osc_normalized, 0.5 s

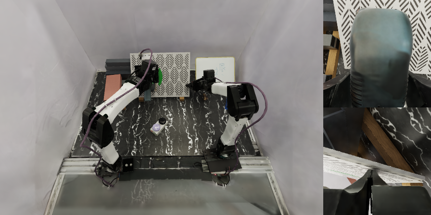R 480 -206 84, 71 31 -63, -61 -19 -77, 0. L 442 72 245, 88 -2 -47, -3 -100 -1, 69. Camera -150 46 852, 52 -4 -86, -11 -99 -2

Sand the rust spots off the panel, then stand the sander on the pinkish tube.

[-0.006, 0.000, -0.001, 0.000, 0.000, 0.000, 1.00, 0.064, 0.364, 0.041, 0.019, 0.164, 0.036, 0.37]
